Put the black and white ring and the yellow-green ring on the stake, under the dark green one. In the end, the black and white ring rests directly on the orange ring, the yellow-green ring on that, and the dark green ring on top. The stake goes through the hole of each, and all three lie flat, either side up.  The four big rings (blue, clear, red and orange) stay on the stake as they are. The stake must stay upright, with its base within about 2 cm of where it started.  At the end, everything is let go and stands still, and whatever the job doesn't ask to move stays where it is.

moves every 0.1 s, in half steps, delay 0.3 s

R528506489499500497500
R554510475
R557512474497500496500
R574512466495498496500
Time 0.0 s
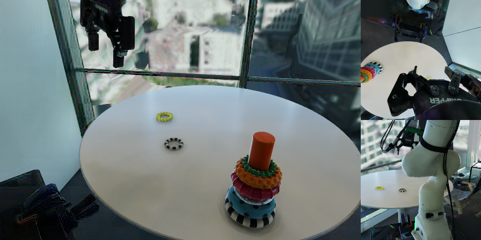C529 R458533374479597512428476565088e383441289

R585512465496498494500
R594510465494498493500
R599510463494496493500
R602512462494496493500
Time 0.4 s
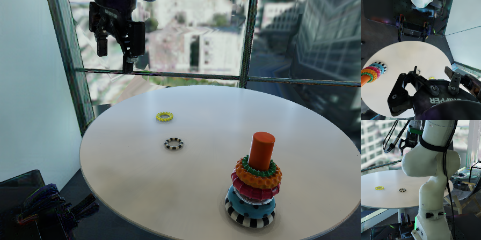C529 R468536368482598511428479567088e386441291

R604512463494496493500
R604512463494496493500
R605512461494496493500
R602512462494496495500
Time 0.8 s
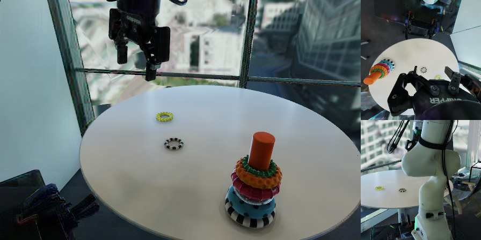C529 R480539362486598510428483567088e391440295

R603512460494498495500
R605512461494498493500
R605512461494496493500
R606512459494496493500
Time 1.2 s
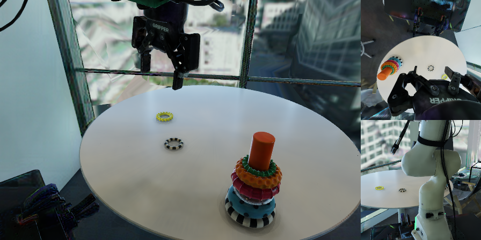C529 R492541357488599508427486567088e397440299

R606512459493496492500
R606512459492496494500
R606512459492496494500
R607512460494496495500
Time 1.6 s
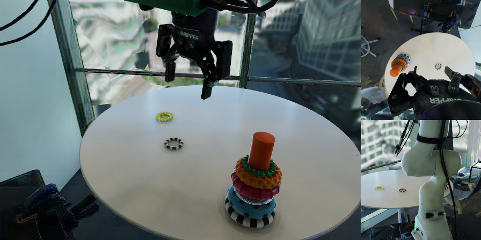C529 R507544351492599506427490568088e405440304

R608512458494496493500
R606518459494496493500
R597522464494496493500
R584524471494498495500
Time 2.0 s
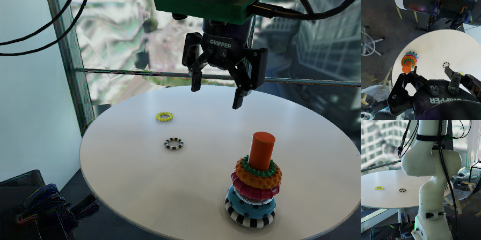C529 R518546345494600504427493568088e412442308

R575522478495498496500
R555512486
R544514492
R534514494
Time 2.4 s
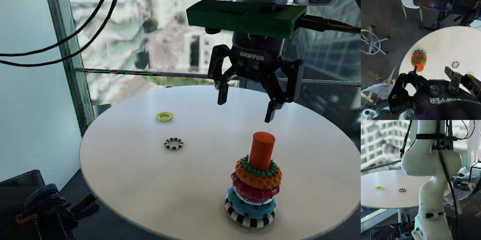C529 R529550340497600501427497568088e419444312

R530516497502498496500
R526514497
R523514498
R521512497501498498500
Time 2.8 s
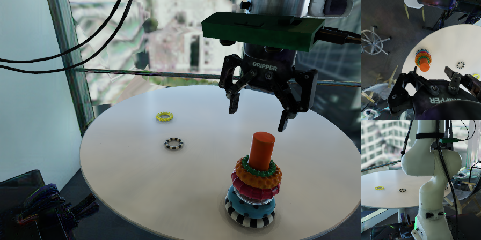C529 R533554338498600500426499568088e424446314

R521512497
R521512497
R519506498
R518502500
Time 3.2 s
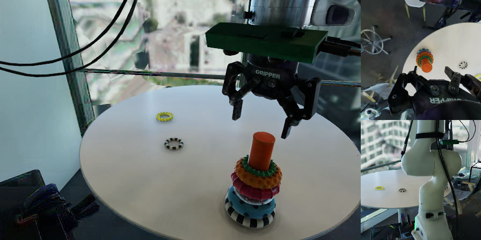C529 R534556338499600499427500568088e425446315

R517496501
R515494501
R515494501
R515494501
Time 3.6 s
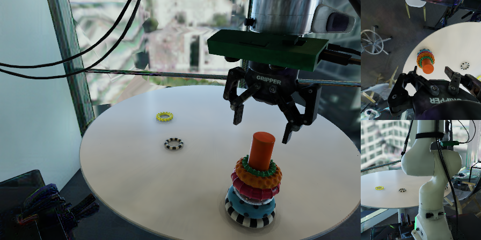C529 R535558338499600499426500568088e426447315

R513496500
R509498500
R504500502
hold
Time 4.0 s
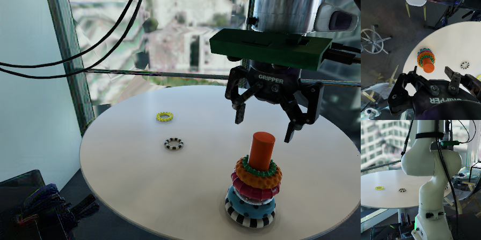C529 R536557338499600500426500567088e426447315

hold
hold
hold
hold
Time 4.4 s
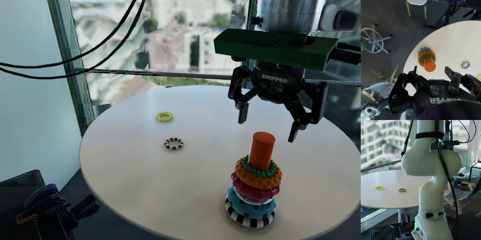C529 R537557338500600500426500567088e427448316

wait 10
R504524502
R509550504
R509550504
R513562502
R513564502
R513564502
R509550500
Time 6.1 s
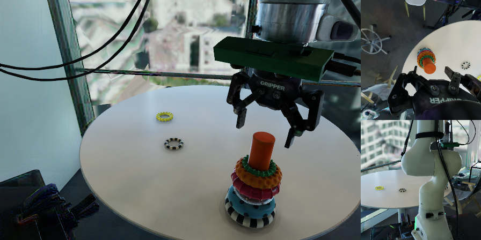C529 R537562338497600500426498567088e429449317

R507544499
R506538496501498494500
R506534496501498494500
R504530497
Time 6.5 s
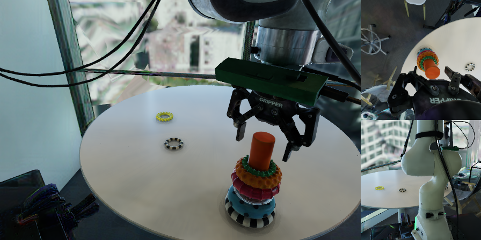C529 R537569339497600499426498567088e433451319

R504528497
R504530497
R504532497
R504532497
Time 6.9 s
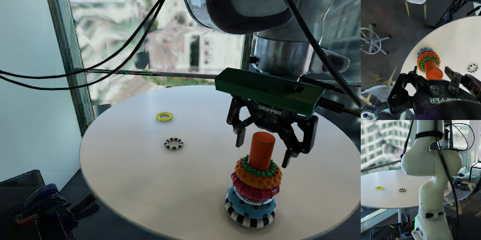C529 R538572339498600499426499567088e434452320

R504528497
R504522497
R504516495
R504514495
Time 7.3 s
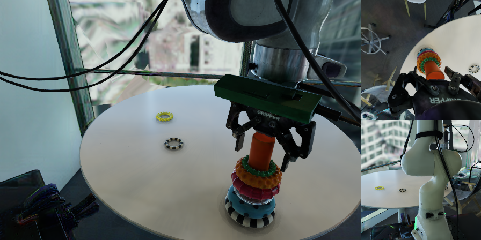C529 R538575339498600499426499567088e435452321

R504512495
R500512496
R497510496
R495510497
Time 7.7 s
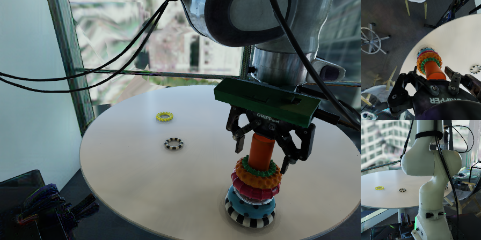C529 R538575339499600499426500567088e435453321

R490508498
R490508498
R490510498499500502460
R490512498499500502460
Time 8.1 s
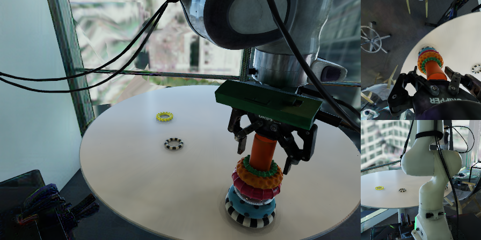C529 R539575339500600500426500567088e435453320

R490512498499500502460
R491512496499500502460
R491514496499500502460
R492514494499500502460
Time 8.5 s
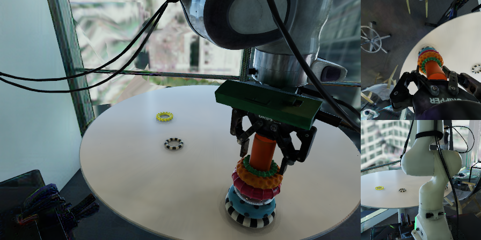C529 R539575339500600500426500567066e435453320

R492514494499500502460
R492512494499500502460
R491512496
R491512496
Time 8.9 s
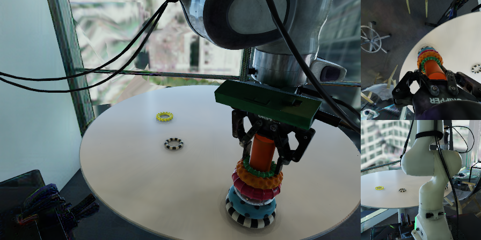C529 R539575339500600500425500567062e434452320

R493490497
R493468497
R492444498
R492424498
R492406498
R493400497
R495400496
R496402494495504502490
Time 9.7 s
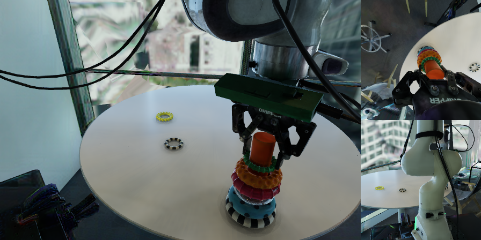C529 R539570340501600501425500566062e432451319

R478408509495504502490
R457412526494506504490
R437436545494506504490
R423458559492506503490
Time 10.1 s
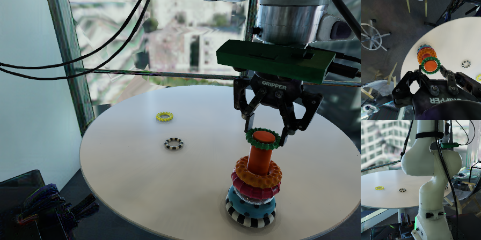C529 R538557340501600503424499565062e427448316

R415480562493504501490
R411494557493504501490
R413498554495506502490
R418498552496506500490
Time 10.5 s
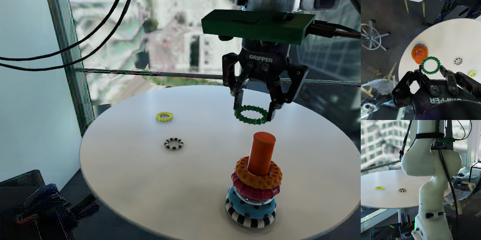C529 R529551351500600502424498565062e421445314

R423508550495506497490
R426518549495506496490
R429526548495506496490
R436540541495506496490
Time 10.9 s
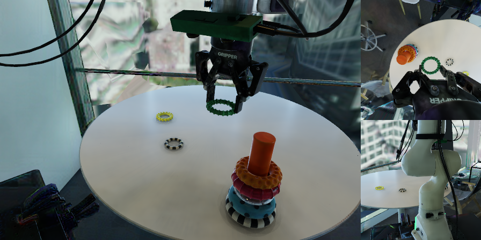C529 R519553360498600502424497565062e417443314

R443552535495506496490
R451558530495506496490
R462570524495506496490
R471578519495504497490
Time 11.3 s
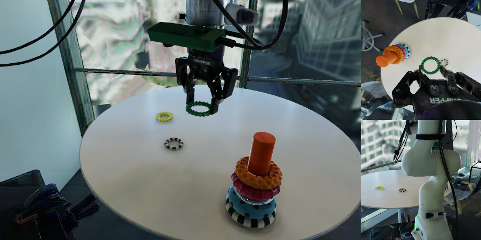C529 R508561369498600502424497565062e415443315

R478586518495504497490
R486590515496506498490
R491594514496506498490
R496594514498506499490
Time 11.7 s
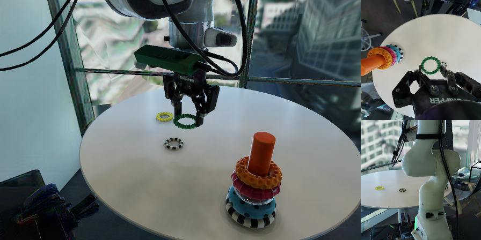C529 R503573371499600501424499565062e417444319

R498596513498506499490
R501590512
R502580510
R505566509
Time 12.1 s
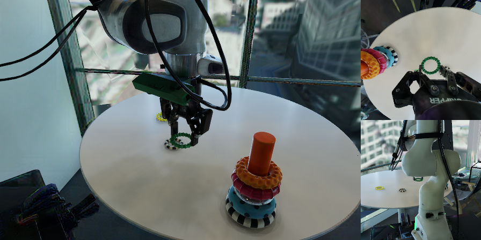C529 R501586372499600500425499566062e422447324

R506540507
R507530508
R507522508
R509520509
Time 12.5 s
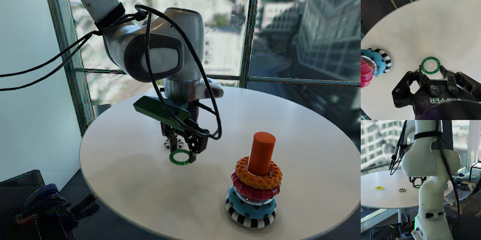C529 R501598372499600500426500567062e427451329

R509520509
R509520509
R509520509
R511520510
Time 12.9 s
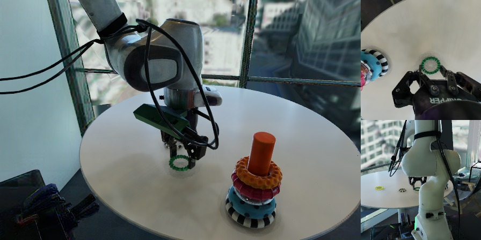C529 R500601372500600500426500567062e429453331

R512518508
R512512508
R514506509
R513502510
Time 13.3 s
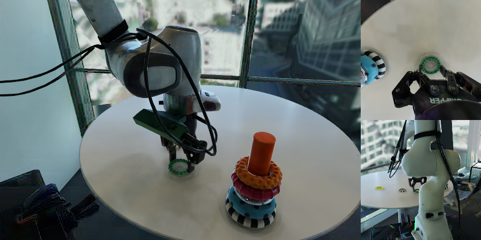C529 R500605372500600500426500567062e431454332

R513498510
R513498510
R513498510
R512498508
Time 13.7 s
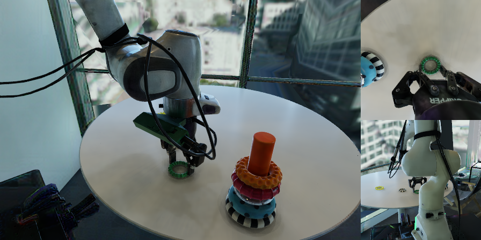C529 R500606372500600500426500567062e432455333

R506500505
hold
hold
hold
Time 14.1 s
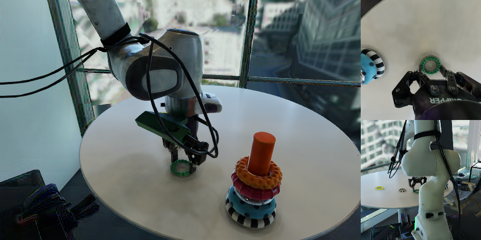C529 R502605373501600500426500567062e432455333

R496498498
hold
hold
hold
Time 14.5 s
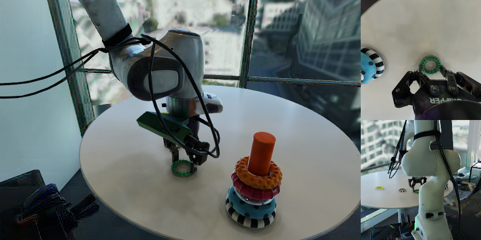C529 R502606373500600500426500567062e432456334

hold
hold
R498498499500500500526
R500498500500500500526
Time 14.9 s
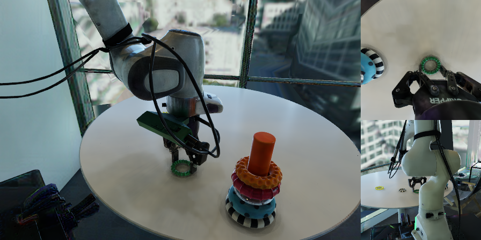C529 R502606373500600500426500567062e432456334

R500498500500500500526
R500498500500500500519
R498498499500500500510
hold
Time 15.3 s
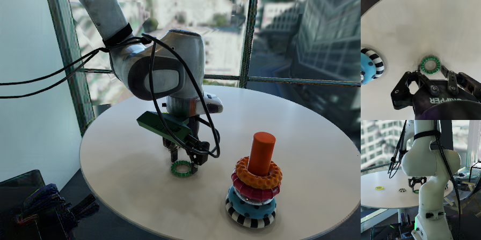C529 R502606373500600500426500567078e432456334

hold
hold
hold
hold
